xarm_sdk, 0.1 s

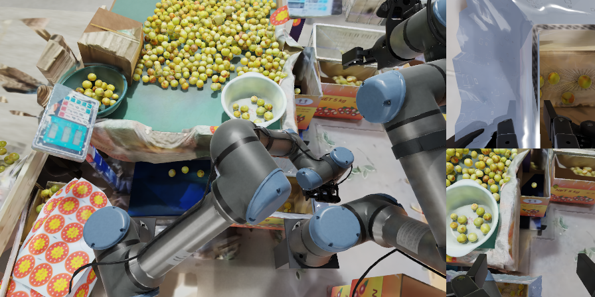R 374 -368 835, 52 1 -86, 0 -100 0, 88. L 208 -386 260, -12 5 -99, 7 100 4, 30. Camera -172 15 1333, 50 -2 -87, 0 -100 2
right.set_servo_cartesian([373.9, -367.8, 834.7, -179.8, -31.0, 0.2])
right.set_gripper_position(850)
left.set_servo_cartesian([208.3, -385.8, 259.5, 177.5, -7.2, 176.5])
left.set_gripper_position(294)

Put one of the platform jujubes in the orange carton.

left.set_servo_cartesian([208.2, -385.7, 271.3, 177.6, -7.2, 176.4])
left.set_gripper_position(591)
